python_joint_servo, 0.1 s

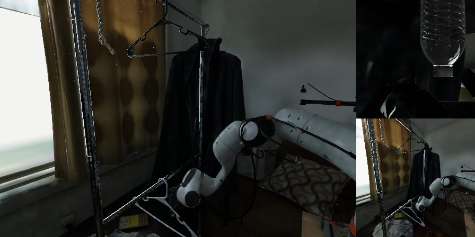R joints -23 75 21 -75 -143 133 142, 794 -179 198, 71 -56 -43, 61 79 -1, 67. Camera 185 595 838, 59 -78 -19, -80 -60 -1
arm.servo_j([-0.405, 1.316, 0.359, -1.315, -2.496, 2.319, 2.470])
arm.gripper.move(0.067)

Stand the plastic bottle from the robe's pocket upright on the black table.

arm.servo_j([-0.422, 1.155, 0.353, -1.585, -2.489, 2.208, 2.561])
arm.gripper.move(0.066)
